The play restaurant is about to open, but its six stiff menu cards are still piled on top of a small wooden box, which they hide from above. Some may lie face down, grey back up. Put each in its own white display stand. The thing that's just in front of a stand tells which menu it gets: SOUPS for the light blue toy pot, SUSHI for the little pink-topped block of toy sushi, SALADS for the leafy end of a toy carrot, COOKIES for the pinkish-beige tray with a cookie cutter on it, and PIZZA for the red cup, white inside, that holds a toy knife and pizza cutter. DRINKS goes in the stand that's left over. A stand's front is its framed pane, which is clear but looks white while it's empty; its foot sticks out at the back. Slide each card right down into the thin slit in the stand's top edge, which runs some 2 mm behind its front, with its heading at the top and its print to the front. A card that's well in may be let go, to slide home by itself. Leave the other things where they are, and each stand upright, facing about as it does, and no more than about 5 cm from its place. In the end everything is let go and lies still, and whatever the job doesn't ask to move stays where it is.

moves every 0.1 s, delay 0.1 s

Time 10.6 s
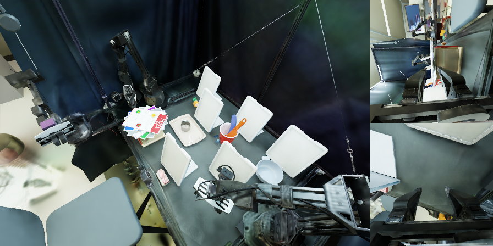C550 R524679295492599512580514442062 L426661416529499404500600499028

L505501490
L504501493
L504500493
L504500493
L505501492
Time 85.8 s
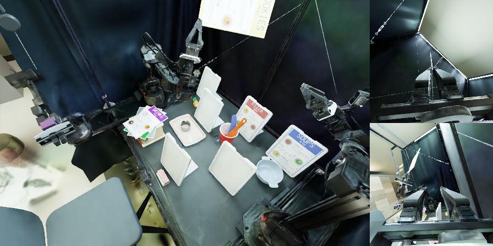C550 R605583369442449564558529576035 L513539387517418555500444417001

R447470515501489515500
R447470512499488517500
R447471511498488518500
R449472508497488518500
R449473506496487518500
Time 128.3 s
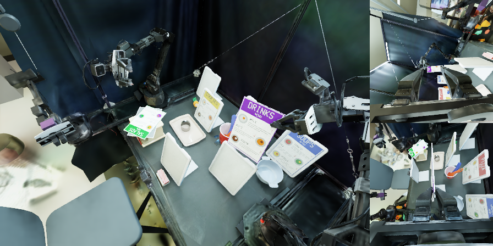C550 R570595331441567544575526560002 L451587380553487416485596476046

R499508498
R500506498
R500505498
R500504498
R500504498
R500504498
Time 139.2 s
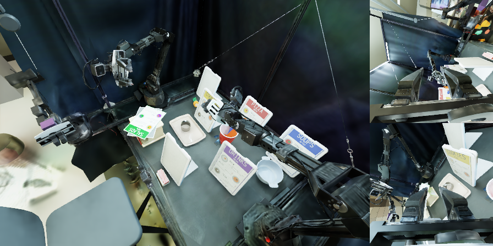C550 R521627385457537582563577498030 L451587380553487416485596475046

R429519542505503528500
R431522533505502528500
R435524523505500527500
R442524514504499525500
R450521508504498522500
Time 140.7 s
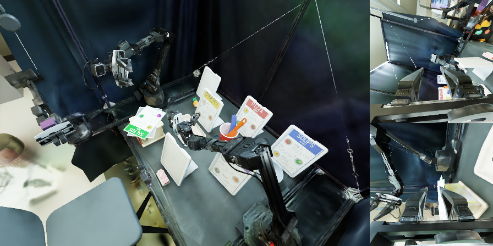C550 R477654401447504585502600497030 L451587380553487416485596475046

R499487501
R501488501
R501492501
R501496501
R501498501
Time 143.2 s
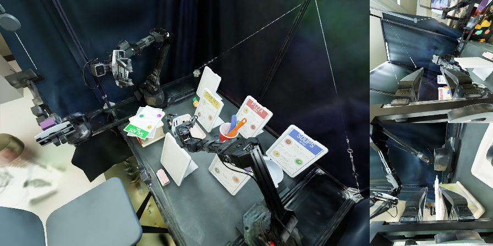C550 R475660402446500584500600500030 L451587380553487416485596475046

R498514506
R498513505
R499512506
R498512505
R499513505
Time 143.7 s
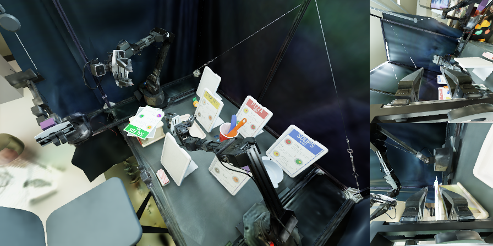C550 R473661405446500584500600500030 L451587380553487416485596475046

R499511505
R499511505
R499512505
R500511505
R500511506
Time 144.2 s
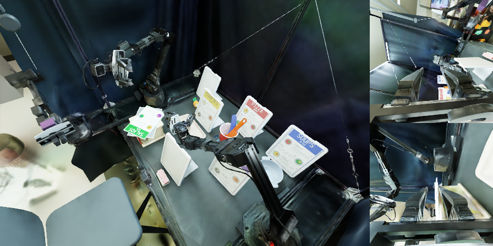C550 R472661407446500584500600500030 L451587380553487416485596475046

R499511506
R500511506
R499512505
R500512505
R500511503
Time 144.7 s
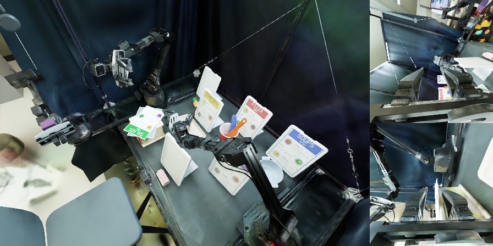C550 R471661408446500584500600500030 L451587380553487416485596475046

R501511502
R502511501
R502511501
R502511501
R502508501
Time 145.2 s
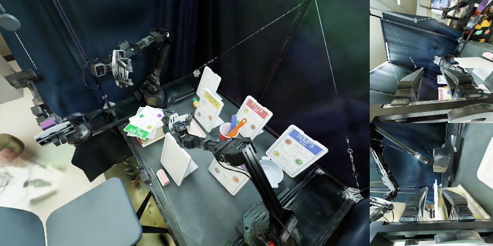C550 R471662409446501584500600500030 L451587380553487416485596475046

R501504500
R500503500
hold
hold
hold
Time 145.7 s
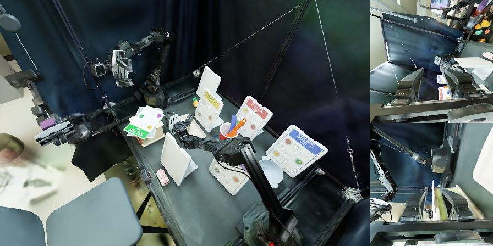C550 R471664409446502584501600499030 L451587380553487416485596475046

hold
R500499500500500501471
R500499500500500501471
R500500500500500500485
hold
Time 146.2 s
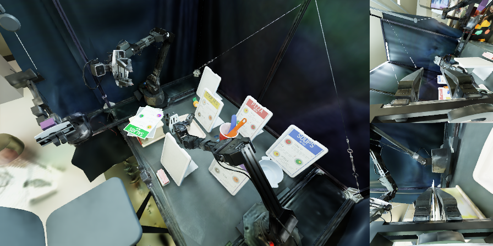C550 R471664409446501584501600499002 L451587380553487416485596475046

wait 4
R500497500
R500493500
R500481500
R500470500
R500459499
R500453499
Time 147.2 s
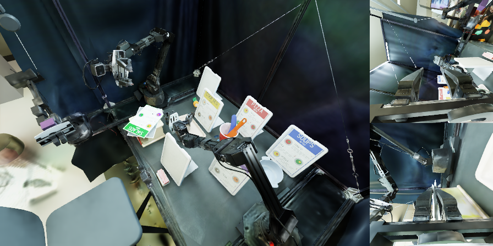C550 R471659409446503584502600498002 L451587380553487416485596475046

R500466499
R500479498
R500487498
R501489499
R500489498
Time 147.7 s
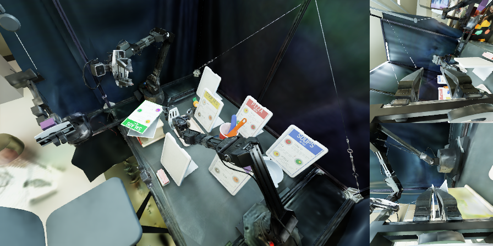C550 R471653409446503584502600498002 L451587380553487416485596475046

R500489498
R500492498
R501497499
hold
R501502500
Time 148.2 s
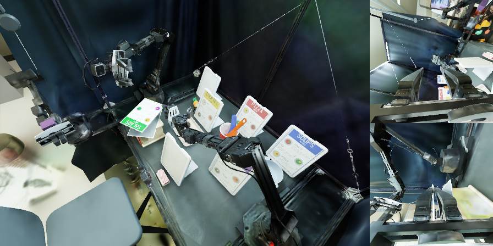C550 R471650409446501584501600499002 L451587380553487416485596475046

hold
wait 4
R501498500501501500500
R504492503503502501500
R510483507506505501500
R517474511508508501500
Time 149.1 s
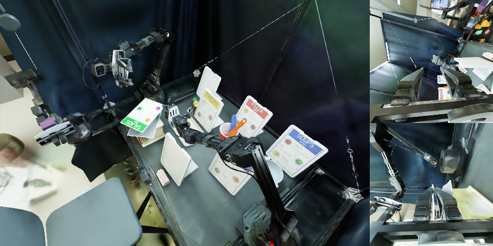C550 R472648410448499585502600502002 L451587380553487416485596475046

R524464515510512501500
R531456517512515501500
R539451520514518501500
R546445519515521501500
R553443518514524500500
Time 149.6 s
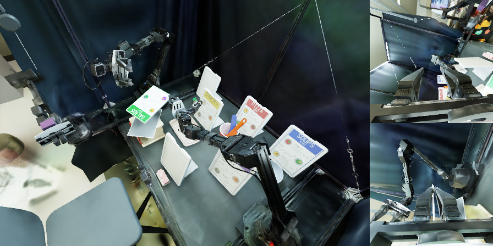C550 R485632416468484593507598519002 L451587380553487416485596475046

R559444515512527499500
R564446512510529499500
R568451508508531499500
R571456503505532498500
R572462498501533498500
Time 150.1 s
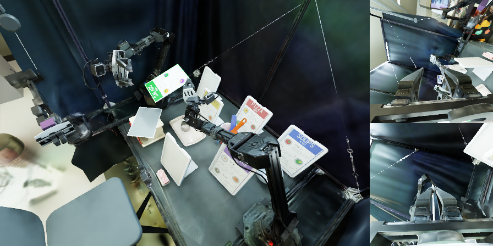C550 R510613421504471596523593527002 L451587380553487416485596475046

R572469494498533498500
R569476490494531498500
R564482486492530499500
R559487483489528499500
R552493482488525500500
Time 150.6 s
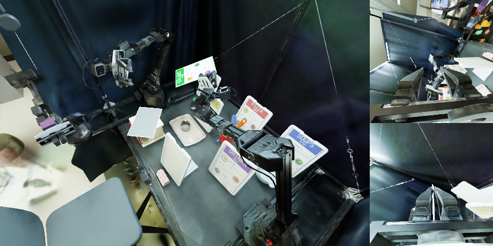C550 R541601416547476585539592504002 L451587380553487416485596475046

R545497482487522501500
R538499483487519502500
R531501485488515502500
R524501487490512502500
R517502491492509501500
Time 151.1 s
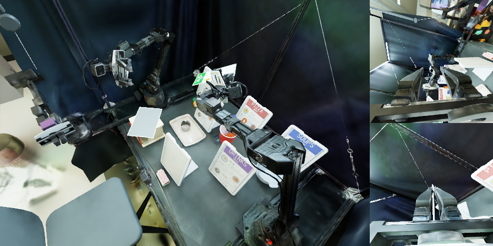C550 R559600407571492570537589473002 L451587380553487416485596475046

R510501495495505501500
R504500499
hold
R500500503
R500501503
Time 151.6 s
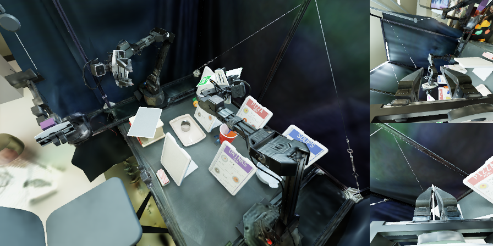C550 R563601405576497565534587465002 L451587380553487416485596475046

R500501503
R500501503
R499500502
R498501502
R499503502
R499504502
R499503501
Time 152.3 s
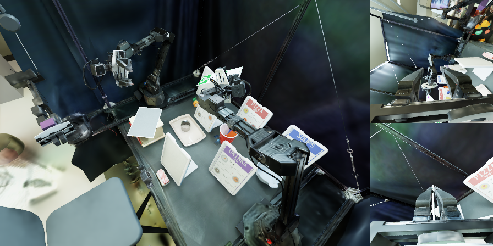C550 R563600405576496565534588466002 L451587380553487416485596475046

R499502501
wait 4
L501501500
L503501499501499498500
L505502498503496496500
L510503498506493494500
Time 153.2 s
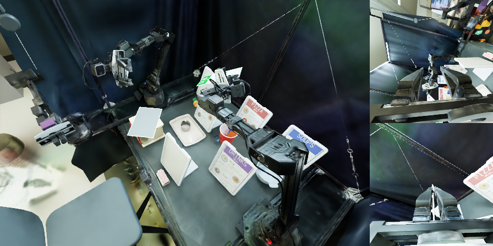C550 R562601405576496565534587465002 L451587380553487416486596476046

L513503498508491492500
L517502498510488491500
L519502498512486490500
L521504499514485489500
L524504499516483488500
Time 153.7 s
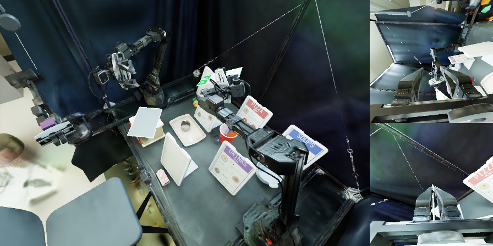C550 R562601405576496565534588465002 L457589379565490425506600492046

L526505500518482487500
L528505501520481487500
L529506502522480487500
L531507503524478488500
L532507504526477489500
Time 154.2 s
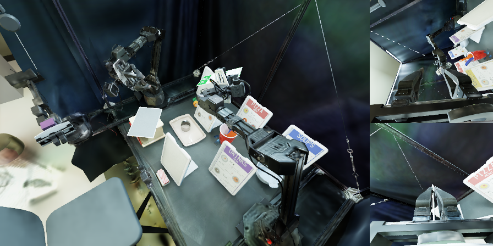C550 R562601405576496565534588465002 L468592378581495441524594525046

L533508505528477490500
L534509507529477491500
L535509509530477492500
L534510511532476494500
L534511512533476496500
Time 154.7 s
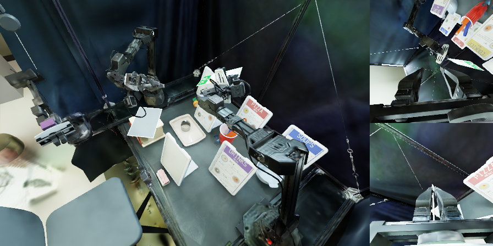C550 R562601405576496565534588465002 L483597381597500474520562576046

L533512513534476499500
L533512515534476501500
L532512517534477503500
L531513518533477505500
L530513519533478507500
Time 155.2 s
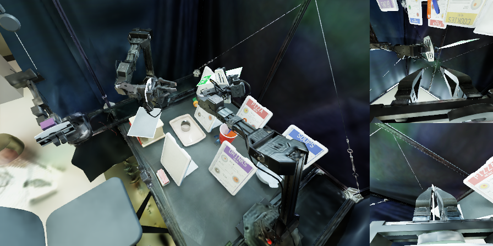C550 R562601405576496565534588465002 L496602386600504507493516598046

L528513520532478509500
L526513521531478511500
L525514521529479512500
L523513521527480513500
L521513521526481514500
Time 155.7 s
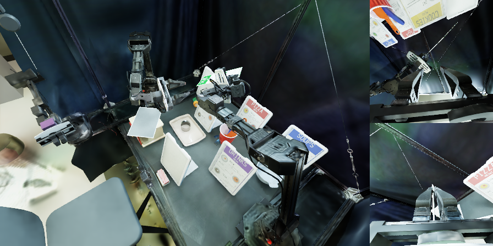C550 R562601405576496565534588465002 L507609394592505540465464586046

L519512522524481515500
L517512521522482516500
L516510521519484515500
L514510520517485515500
L512508518515487514500
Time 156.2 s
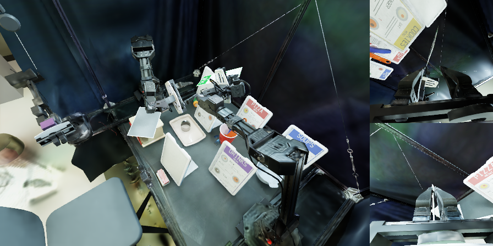C550 R562601405576496565534588465002 L515615402576505565459427554046

L510507516513488513500
L507506514510490511500
L505504513508491510500
L504502511506493508500
L503501509503495505500
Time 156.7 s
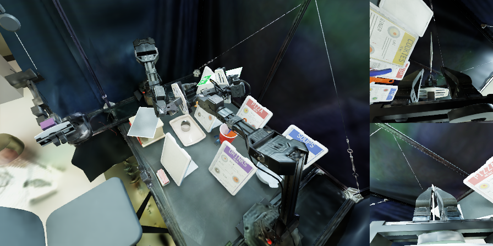C550 R562601405576496565534588465002 L518618406567504574464414537046

L501500506501497503500
L500498505
L500498505
L500498505
L500498505
L500498504
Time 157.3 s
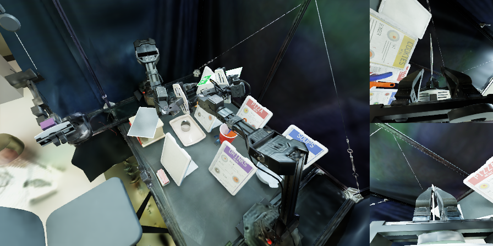C550 R562601405576496565534588466002 L519619407565504576466412534046

L499497503
L499497502
L500498502
hold
hold
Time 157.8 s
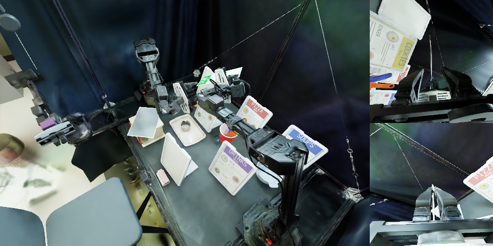C550 R562601405576496565534588466002 L519618408564505577466412534046

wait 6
L510500511
L527501532
L532501541
L521501528
L508501510
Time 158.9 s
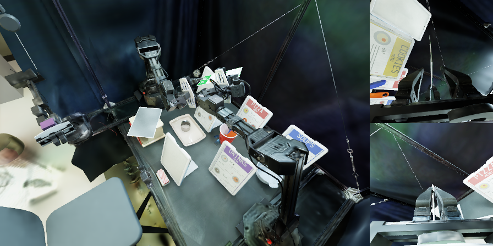C550 R562601405576496565534588466002 L527618418563506577466412534046

hold
L500501498
L499500498
L499500497
L499500498
L499501498
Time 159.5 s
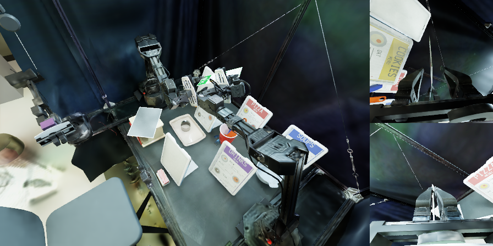C550 R562601405576496565534588466002 L528618420563505577466412534046

hold
hold
hold
hold
L500501499500500500460
L500500499500500500460
